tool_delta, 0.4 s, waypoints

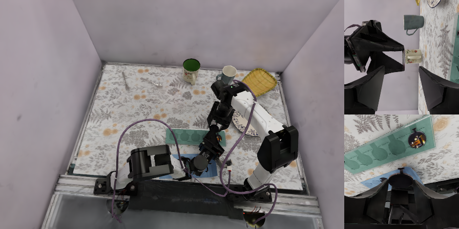R 206 803 364, -1 100 2, 89 2 -45, 44. L 188 810 331, 62 1 79, -2 100 0, 64. Camera 937, 0 88 47, 100 0 0

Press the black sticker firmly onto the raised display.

R500500500500500500493 L503501514501499499501
